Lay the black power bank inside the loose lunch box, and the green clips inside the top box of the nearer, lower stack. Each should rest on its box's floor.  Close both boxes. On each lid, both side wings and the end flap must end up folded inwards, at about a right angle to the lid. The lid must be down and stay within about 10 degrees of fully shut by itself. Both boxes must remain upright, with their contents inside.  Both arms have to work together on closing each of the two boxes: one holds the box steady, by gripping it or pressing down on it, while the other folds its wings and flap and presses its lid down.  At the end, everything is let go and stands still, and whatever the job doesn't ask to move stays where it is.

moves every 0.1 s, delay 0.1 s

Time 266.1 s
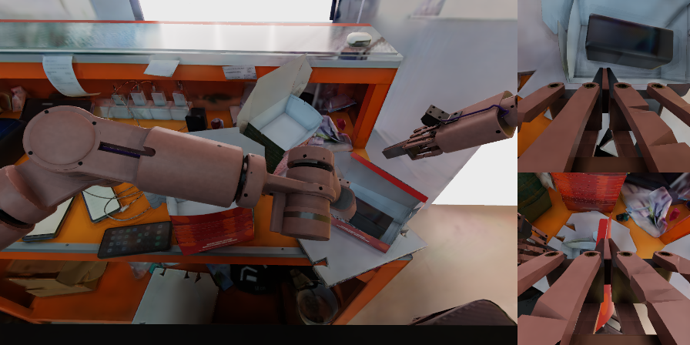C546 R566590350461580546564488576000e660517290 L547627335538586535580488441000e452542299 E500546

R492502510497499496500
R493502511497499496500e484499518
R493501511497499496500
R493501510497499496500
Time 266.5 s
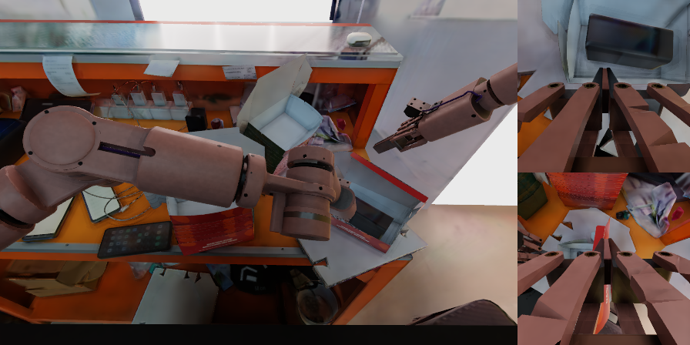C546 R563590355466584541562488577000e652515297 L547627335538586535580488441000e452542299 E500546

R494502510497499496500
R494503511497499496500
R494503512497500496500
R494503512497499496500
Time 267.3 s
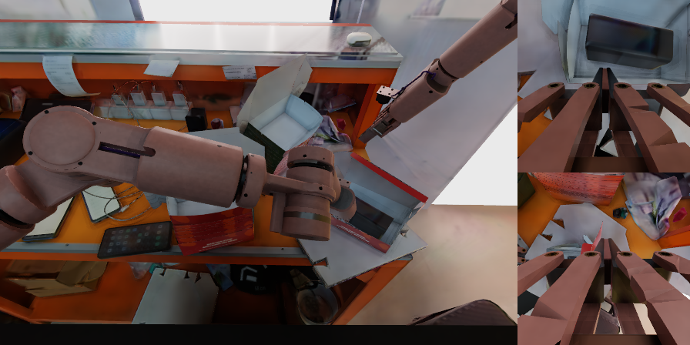C546 R559592365476591533559486580000e637514309 L547627335538586535580488441000e452542299 E500546

R496501507498500498500
R496502508498499497500
R496502507498499497500
R497501506
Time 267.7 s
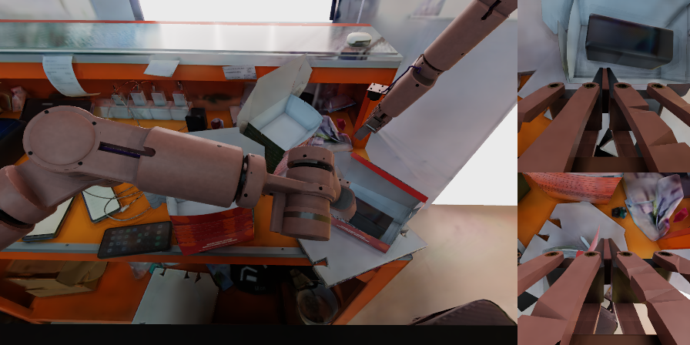C546 R557593368479593531558487581000e631514312 L547627335538586535580488442000e452542299 E500546

R497501506499500498500
R498502506e490506507
R497501505499500499500e492506507
R497501504498499498500
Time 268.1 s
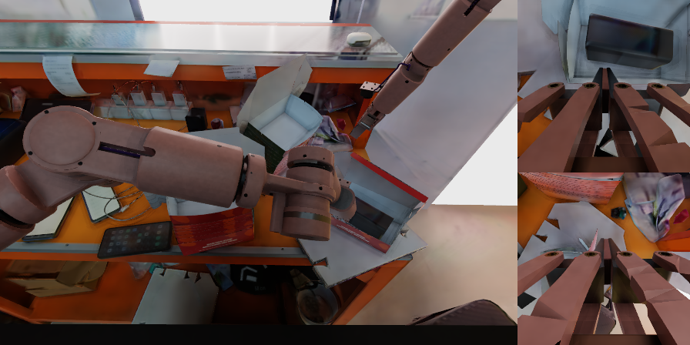C546 R556593371481594529557486581000e627515314 L547627335538586535580488442000e452542299 E500546

R498501504
R498501503
R498501503499500499500
R499501503
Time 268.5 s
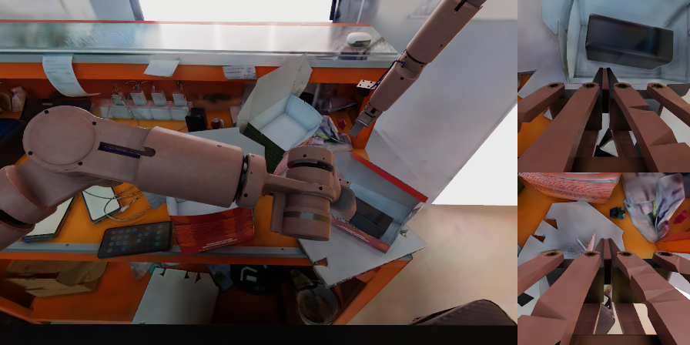C546 R556594373483595527556486582000e624516316 L547627335538586535580488442000e452542299 E500546

R499501502
R499500502499500499500
R499500502
R498501502
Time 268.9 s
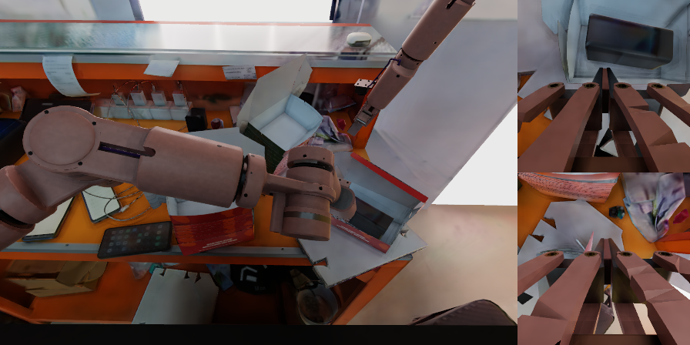C546 R555594374484595526556487582000e622517317 L547627335538586535580488442000e452542299 E500546

R499501502499500499500
R499500502
R498500502
R499501502500499499500
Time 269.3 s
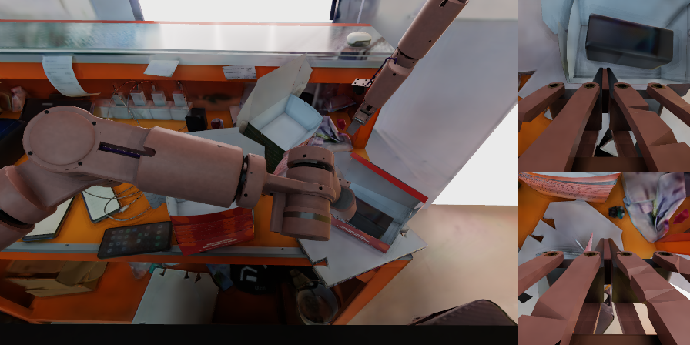C546 R555594375485596525556487582000e620517317 L547627335538586535580488442000e452542299 E500546

R499501502
R499500502
R499500502499500499500
R499501502
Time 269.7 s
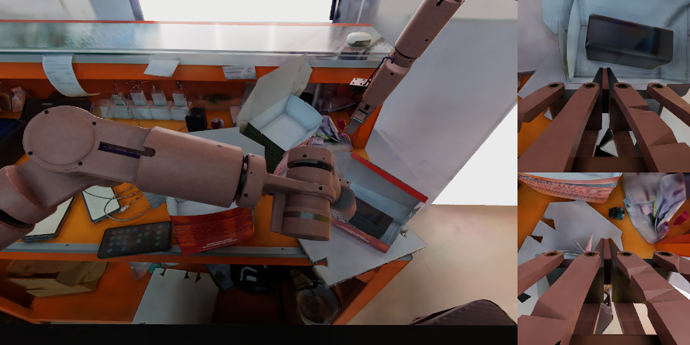C546 R554594375486596525555487582000e618517318 L547627335538586535580488442000e452542299 E500546

hold
hold
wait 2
R500506500
R499512500
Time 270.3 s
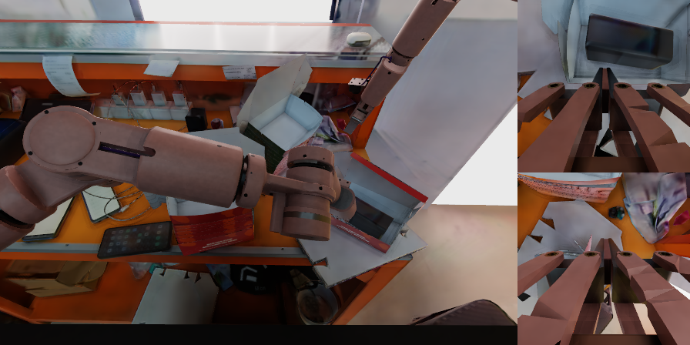C546 R554595376486596524555487582000e617518318 L547627335538586535580488442000e452542299 E500546

R499514501
R500514501
R500514500500501500500
R500510501
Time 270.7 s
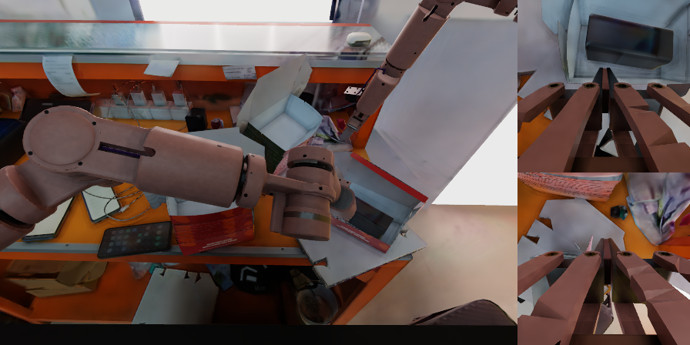C546 R553600376486596524555487582000e617520319 L547627335538586535580488442000e452542299 E500546

R500510501
R499512501
R499514500
R499514500
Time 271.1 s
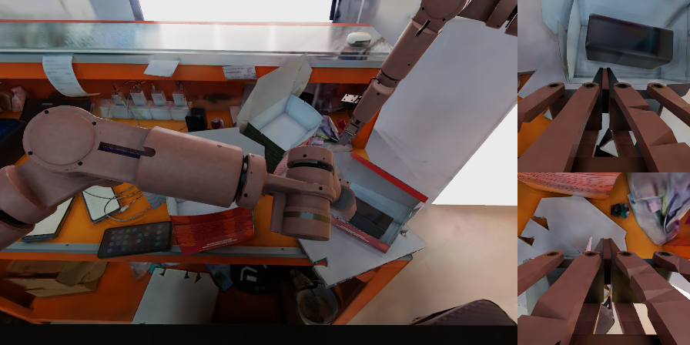C546 R553605377486596525556487582000e617522320 L547627335538586535580488442000e452542299 E500546

R499514501500501500500
R500510501
R497506496
R492506493
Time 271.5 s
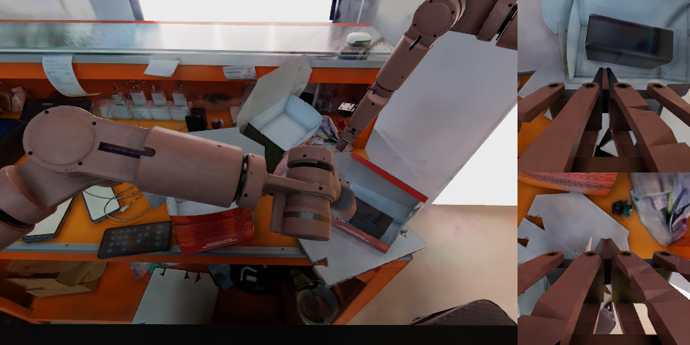C546 R552610377486596525556487582000e617524321 L547627335538586535580488442000e452542299 E500546

R491506492
R492505493
R492503493500498499500e496505502
R492502491501496498500e496504502
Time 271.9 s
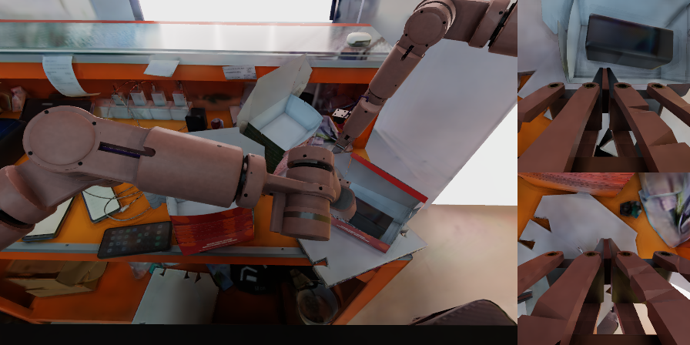C546 R549612374487596525556487582000e615524322 L547627335538586535580488442000e452542299 E500546

R490502490501495498500
R494501494500497499500
R496501493502492498500
R495501490504486495500
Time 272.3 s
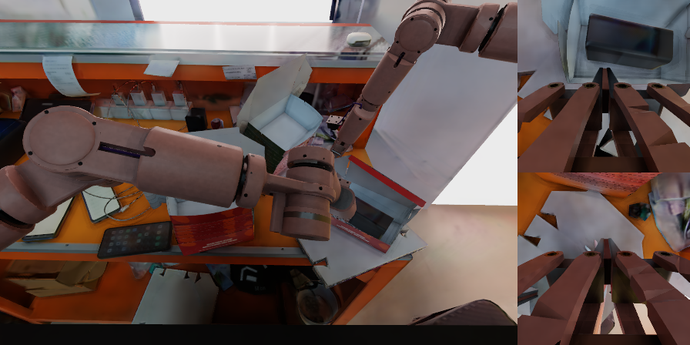C546 R545614370488596525549484586000e613525322 L547627335538586535580488442000e452542299 E500546

R497500494502492497500
R498501494501491497500
R497502491503487495500
R498501494502492497500
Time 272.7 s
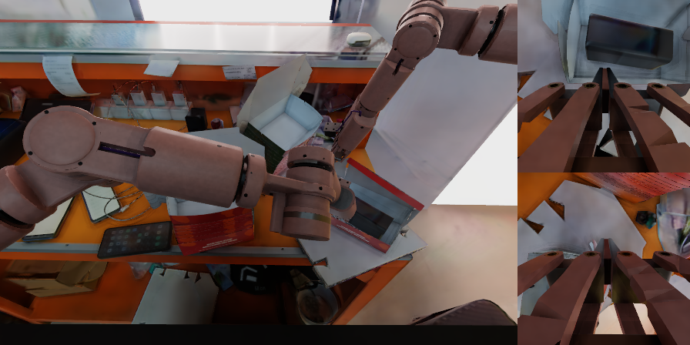C546 R544614366489596526532478592000e613524322 L547627335538586535580488442000e452542299 E500546

R499500495502491497500
R499501493502489496500
R500501493502491497500
R500501494502491497500
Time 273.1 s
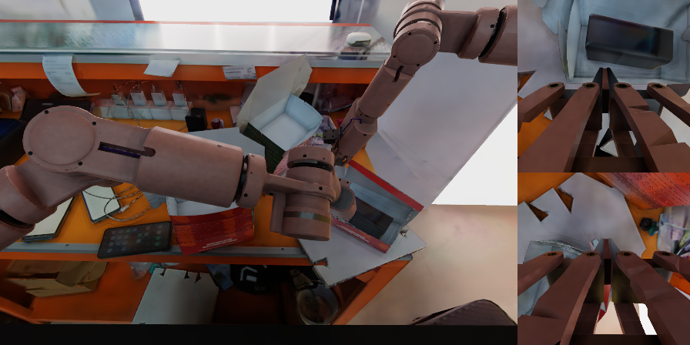C546 R543614363490595528517474595000e612523322 L547627335538586535580488442000e452542299 E500546

R501501494502490496500
R501500494502491497500
R501500496501494498500
R501500497501495497500e501504501
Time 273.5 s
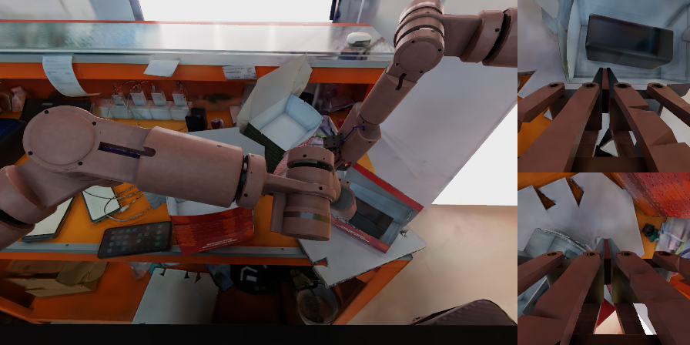C546 R543615361490595529503471596000e612522321 L547627335538586535580488442000e452542299 E500546

R501500496501494497500e501504501
R500500496501494498500
R502500497501494498500
R501500497501495498500
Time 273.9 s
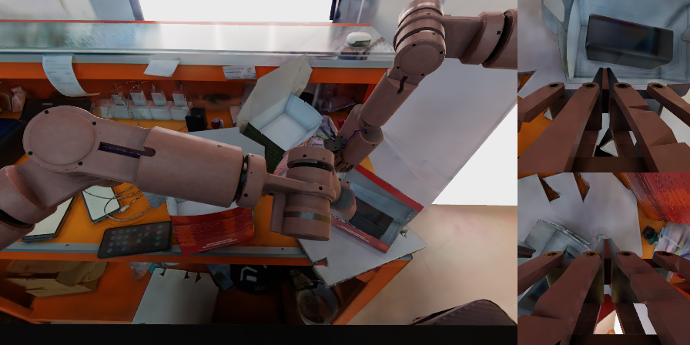C546 R544615359492595530493469595000e613523321 L547627335538586535580488442000e452542299 E500546

R501501498501497499500
R501500498501497499500
R501500498501497499500
R501500499501497499500
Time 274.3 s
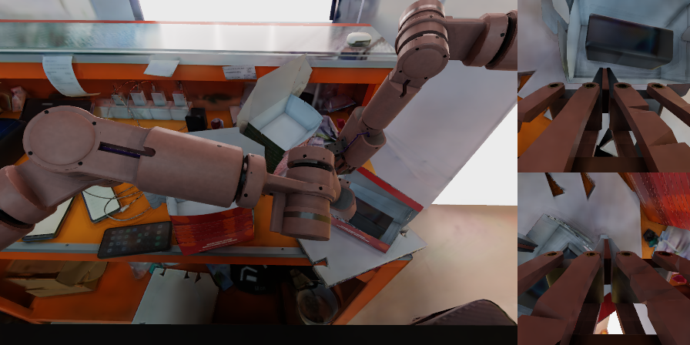C546 R544615358492595531487468594000e613522321 L547627335538586535580488442000e452542299 E500546

R502500498500497499500
R501500498500497499500
R501500498501497499500
R501501498501497499500
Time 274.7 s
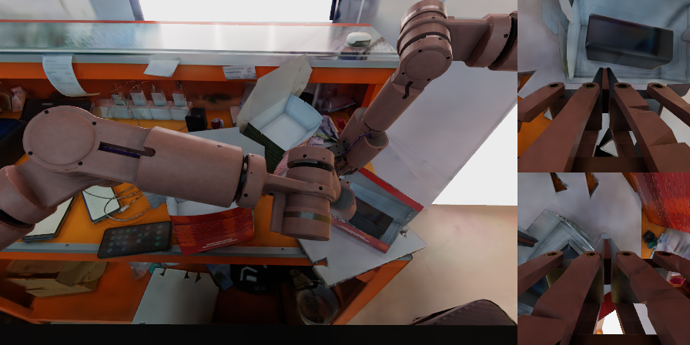C546 R545615357492595531482468593000e613522321 L547627335538586535580488442000e452542299 E500546

R502500499500498498500
R502500498500498498500
R501500498501497499500
R501500498501497499500
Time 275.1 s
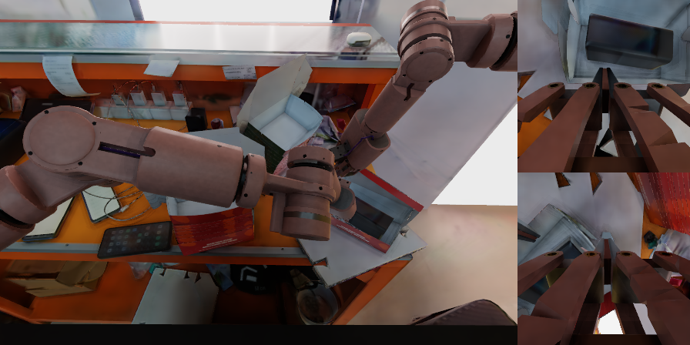C546 R545615356493595532477468592000e613522321 L547627335538586535580488442000e452542299 E500546

hold
hold
hold
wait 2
R498480503499504502500
